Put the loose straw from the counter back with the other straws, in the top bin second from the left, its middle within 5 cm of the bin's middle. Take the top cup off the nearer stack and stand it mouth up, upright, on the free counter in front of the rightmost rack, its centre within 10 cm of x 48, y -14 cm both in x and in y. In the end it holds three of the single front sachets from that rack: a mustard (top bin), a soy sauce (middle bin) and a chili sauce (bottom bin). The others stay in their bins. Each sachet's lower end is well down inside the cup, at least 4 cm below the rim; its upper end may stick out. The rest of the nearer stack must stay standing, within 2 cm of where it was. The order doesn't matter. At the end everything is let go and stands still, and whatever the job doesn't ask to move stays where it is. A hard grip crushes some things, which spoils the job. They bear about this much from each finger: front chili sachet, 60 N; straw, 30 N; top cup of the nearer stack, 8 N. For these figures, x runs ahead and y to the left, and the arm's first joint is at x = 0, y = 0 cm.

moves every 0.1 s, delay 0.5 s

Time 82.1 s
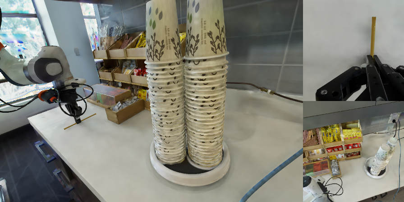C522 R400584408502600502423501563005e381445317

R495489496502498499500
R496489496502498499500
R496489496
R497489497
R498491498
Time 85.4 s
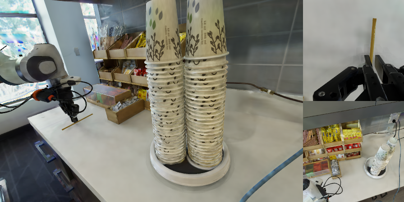C522 R397581407503600504414500551016e378444314

R508500498498475501500
R508500498498476501500
R508500498498477501496
R507500499498480501514
R506500499498483501500
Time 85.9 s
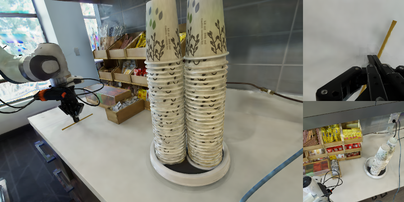C522 R400581406502600503402501522004e379444314

R504503499499489501500
R503505499499493500492
R502507499499497500486
R502507500500498500489
R503505501
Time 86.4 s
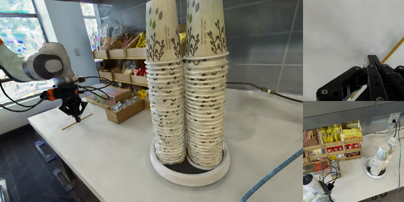C522 R403581406500600501400500493007e380444315

R504503501
R504502502
R504501502
R504501502
R504501502
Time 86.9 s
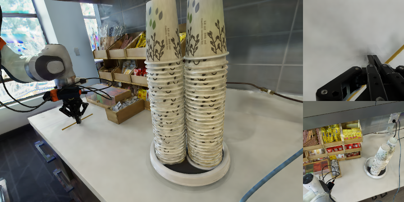C522 R403583405499600499401499486004e381445316

R504501502
R502501501
hold
hold
hold
hold
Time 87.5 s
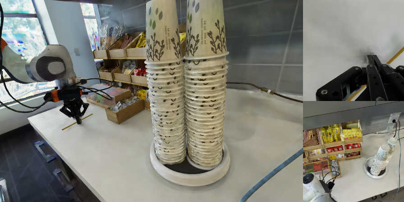C522 R404584405499600500401499486004e382445316

hold
hold
hold
hold
R500492499500502500496
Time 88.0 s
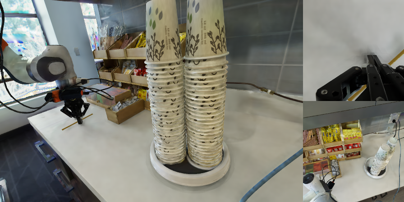C522 R404584406500600500401500485004e382445317

R500484500500502500514
R498483502500511500516
R495484503499519500516
R492488504499527500507
R490491505499531501500
R489493505498533501500
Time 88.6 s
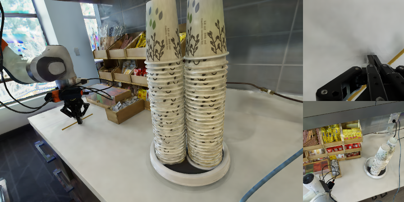C522 R404584406500600500401500485004e382445317

R489494506498534501500
R490495506498534502500
R490497507498532502500
R491500506498527502500
R492503505498523502500
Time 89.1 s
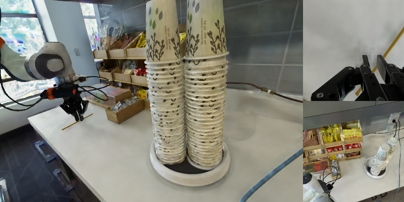C522 R403581408501600502401501514020e381444316

R493507503498515502500
R495510502498509501500
R496510503498505501500
R497508504499503501500
R498507504
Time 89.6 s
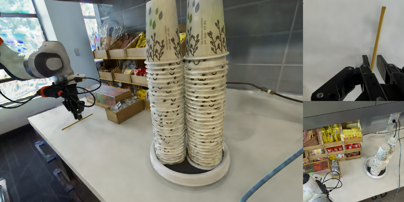C522 R401580410501600502412500547020e380445316

R498506504
R499504504
R499502503
R499501503
R499501503
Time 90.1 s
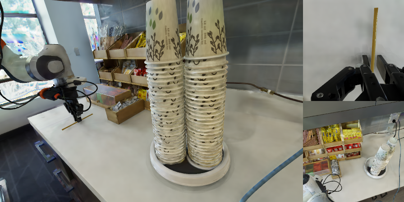C522 R400583410500600500416500555020e382445318

R499501503
R499501503
R499501502
hold
hold
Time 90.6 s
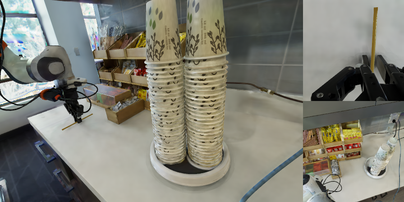C522 R399584410500600500417500555020e382446319

hold
hold
hold
R500501498
R500501498
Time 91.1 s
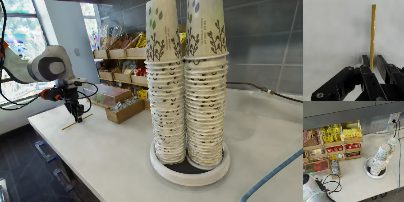C522 R400584411500600501417500556020e382446320

R500501498
R500501498
R500501498499500500485
R500501498499500500485
R500501499500500500488
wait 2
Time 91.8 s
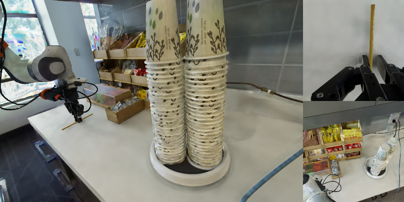C522 R399584411500600500417500556020e383446320

hold
hold
hold
hold
hold
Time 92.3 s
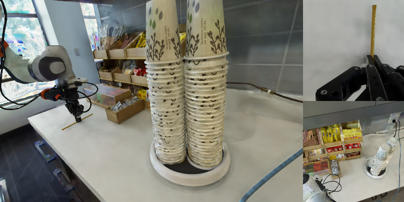C522 R400584411500600500417500556005e382446320

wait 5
R499495500
R499489500
R500482500
R502476501501499499495
R508463503502498495514
R512452505503496492500
R517444506504494489500
R519441506505493487492
R520440505505493486485
R520441505505493486489
R520441504505493485500
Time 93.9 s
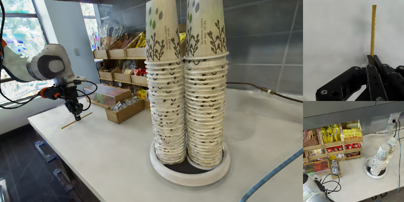C522 R400580413502600501416501555013e381445317

R521442505505493485500
R521442504504493485500
R521442504504493486500
R521442504505494486495
R521442504505493486514
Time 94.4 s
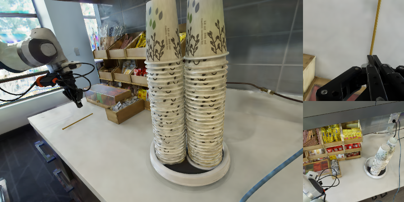C522 R405565416515598509412509547004e376443310

R522442504504493485500
R523441504504492485500
R523441504504492485493
R523441504504492485485
R523442504504492485488
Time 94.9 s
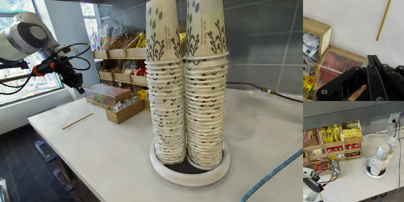C522 R411549421530594518411521540003e371441302

R522442504505492485500
R522442505505492485500
R521441506505492485500
R521441507505492485500
R522441507506492485495
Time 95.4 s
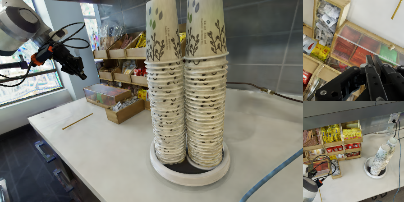C522 R418530425544586527412534533004e367441296

R523442509506492484514
R523443509505493484500
R524445512505494485500
R525446515505495485493
R529449522505498485485
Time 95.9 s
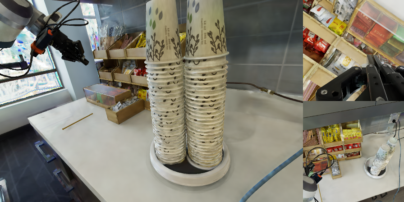C522 R424514428554576537416546528004e364442292

R532452529506501485488
R532462537506505488500
R533471543506507491500
R528479536504507494500
R530482537504509496500
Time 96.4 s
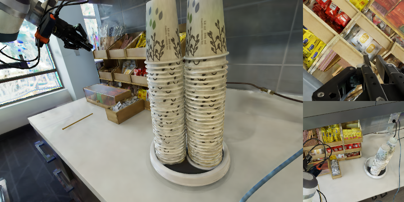C522 R432498434563563546423559525007e363442293

R533482537505510496495
R529482531504509496514
R532485533505509497500
R535486534505510498500
R531486529504509499493
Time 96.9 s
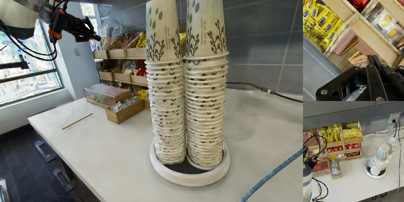C522 R441492446572553545431565532005e369442303

R533488531504509500485
R535489533505509500488
R530489528504508499500
R530493529504509501500
R529495528504509502500
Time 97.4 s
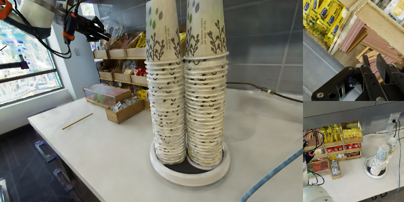C522 R450492457577550540437565542017e381445315

R524493524503508501500
R521497518503507503495
R517500512502507504514
R515500508502507505500
R511498505501506504500
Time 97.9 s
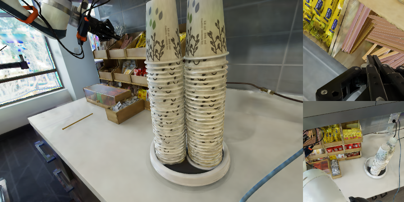C522 R460494465579550536439561550005e390449325

R508497503500505504493
R505496501500504504485
R504496499499504504488
R503494498499503503500
R502494498498502503500
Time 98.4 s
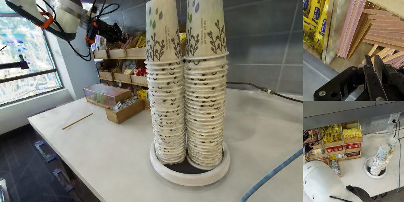C522 R466499471578554532439556556015e397455333

R502495498498502503500
R502495497497501502500
R502492497497501501495
R502490497497501500514
R502488497
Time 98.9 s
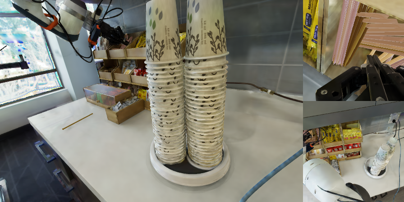C522 R468503472576558530437551558005e399457335

R501487497
R501487496497500500493
R500486496497500500485
R500488497498500499488
R500491497
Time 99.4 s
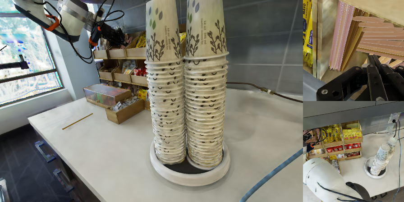C522 R468505473574560530436550559007e400458336

R500495497
R501498497
R501499497
R501499497
R500499498
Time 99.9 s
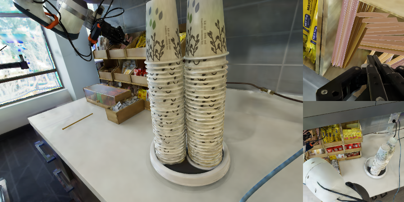C522 R468502473574561529436551558004e400458336

R499500498
R499501498
R499501499
R499502499
R499501499
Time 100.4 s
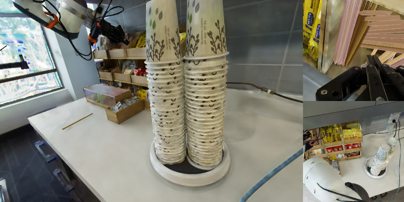C522 R469501472575560528437552558005e399458336

hold
hold
hold
hold
hold
hold
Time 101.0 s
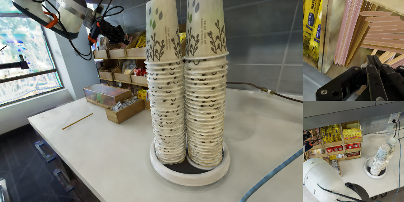C522 R468501472575560528437552558005e399458336

R493495496500499498495
R487489492499498496514
R474478483497496491500
R464469476496494487500
R461469469496492487508
R462474464496490490500
R466480461496490492500
R470489457496489496500
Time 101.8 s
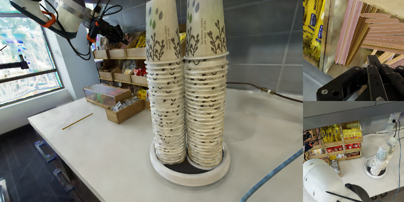C522 R466499470576559528437554556012e396455333

R472495454496489499500
R473498453496489501500
R479498461497491500500
R477502462497491502500
R474508463496491504500
